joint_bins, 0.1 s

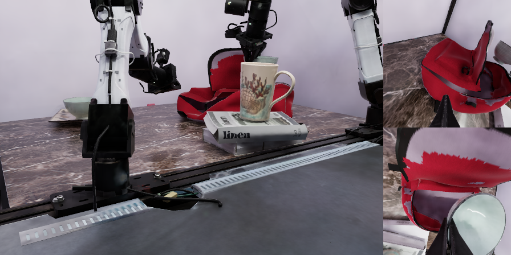R joints 52 106 105 -79 25 35, 305 -163 202, 40 -16 -90, 15 -96 23, 6. L joints -30 120 76 16 36 -7, 429 33 122, 31 -87 -37, -81 -45 38, 0. Camera -552 563 269, 83 -49 -25, -51 -86 -1

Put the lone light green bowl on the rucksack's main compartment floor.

128 126 120 139 126 128 0 128 128 128 128 128 128 0
